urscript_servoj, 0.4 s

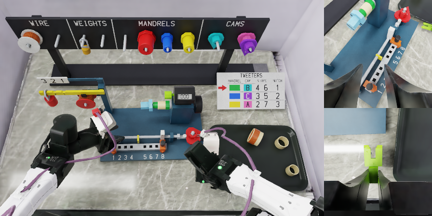R joints 44 74 39 -39 16 42, 184 -166 48, 39 -1 -92, 0 -100 1, 16. L joints -16 66 36 5 39 17, 291 119 171, 49 -80 -34, -86 -52 -1, 42. Camera -24 5 951, 46 -3 -89, -2 -100 3
servoj([0.7626, 1.2934, 0.6886, -0.6797, 0.2877, 0.7303]) # right
rq_move(208) # right
servoj([-0.2788, 1.1566, 0.6239, 0.0823, 0.6825, 0.2996]) # left
rq_move(130) # left

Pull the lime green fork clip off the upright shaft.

servoj([0.7753, 1.3311, 0.5985, -0.5533, 0.2801, 0.7575]) # right
rq_move(255) # right
servoj([-0.2788, 1.1566, 0.6239, 0.0815, 0.6825, 0.2996]) # left
rq_move(129) # left
